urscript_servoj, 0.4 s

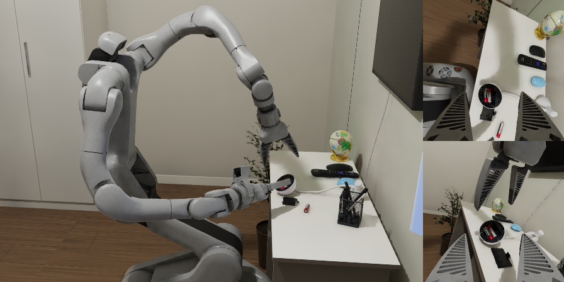R joints -89 -25 -19 -97 -3 11 33, 282 46 72, 57 81 -16, 79 -47 40, 118. L joints -41 0 139 -89 87 -58 16, 310 127 136, 27 27 -92, 94 14 32, 118. Base. Camera 183 -1549 817, -8 94 -34, 100 8 0
servoj([-1.5567, -0.4407, -0.3289, -1.6996, -0.0502, 0.1988, 0.5734]) # right
rq_move(3) # right
servoj([-0.7222, 0.0049, 2.4316, -1.5586, 1.5119, -1.0136, 0.2764]) # left
rq_move(4) # left
set_base([0.000, 0.000, 0.0000])

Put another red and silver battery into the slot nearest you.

servoj([-1.5602, -0.4428, -0.3263, -1.7012, -0.0473, 0.1944, 0.5766]) # right
rq_move(1) # right
rq_move(0) # left
